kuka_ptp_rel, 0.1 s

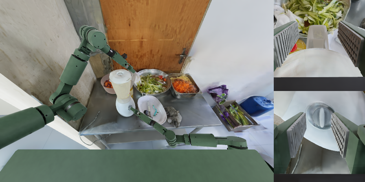R joints 128 -76 -7 82 -45 -37 -21, 521 27 128, 70 63 -34, 12 -57 -81, 34. L joints -151 -111 120 -74 -23 94 1, 681 42 413, 41 -46 -79, -75 -66 0, 53. Torso joints 357. Base. Head 0 48. Camera 113 -1 804, 68 0 -74, 0 -100 0

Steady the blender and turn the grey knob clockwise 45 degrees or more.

R: PTP_REL {A1 0.00, A2 0.03, A3 0.00, A4 0.08, A5 0.04, A6 -0.03, A7 -0.05}
R: GRIP(35.7)
L: PTP_REL {A1 0.07, A2 -0.44, A3 -0.58, A4 -0.06, A5 0.48, A6 0.35, A7 0.31}
L: GRIP(55.0)
